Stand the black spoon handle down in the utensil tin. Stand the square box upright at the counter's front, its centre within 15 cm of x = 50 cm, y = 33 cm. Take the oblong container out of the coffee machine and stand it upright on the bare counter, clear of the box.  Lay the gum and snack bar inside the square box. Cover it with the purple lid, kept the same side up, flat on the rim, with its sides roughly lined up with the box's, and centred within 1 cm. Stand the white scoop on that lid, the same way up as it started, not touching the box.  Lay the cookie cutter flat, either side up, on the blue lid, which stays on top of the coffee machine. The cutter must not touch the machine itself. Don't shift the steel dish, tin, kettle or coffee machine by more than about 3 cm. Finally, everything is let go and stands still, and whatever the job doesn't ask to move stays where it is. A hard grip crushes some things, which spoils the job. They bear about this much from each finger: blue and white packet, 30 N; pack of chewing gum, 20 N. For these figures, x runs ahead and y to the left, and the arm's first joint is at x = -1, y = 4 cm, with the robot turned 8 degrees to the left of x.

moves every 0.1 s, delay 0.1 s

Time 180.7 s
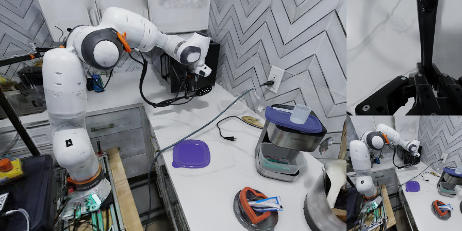C535 R517622466483598510476487596014e437529384

R512484446501501488490
R512484447501501488490
R512484447501501488490
R512484447501501489490
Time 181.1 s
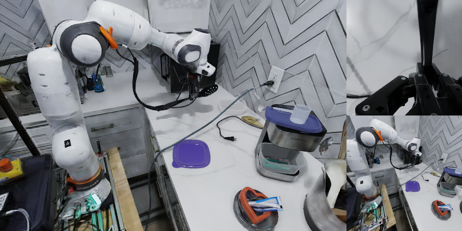C535 R522617453493599512479487597014e430525377

R512484448500501489490
R513484448500502489490
R513485449500502488490
R512485450500501488490
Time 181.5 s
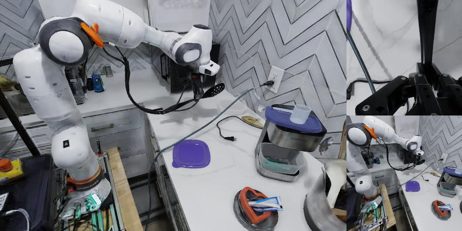C535 R528612440502599513483487598014e424522372

R512485450500501488490
R512484450500501488490
R512484450500501488490
R512484450499501488490
